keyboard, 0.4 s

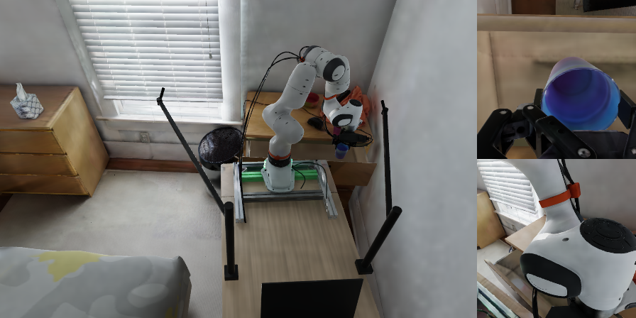R 628 1322 1420, 2 100 3, -100 2 8, 75. Camera 1310, 0 71 71, 100 0 0

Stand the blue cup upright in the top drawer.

> d1 f47 x40
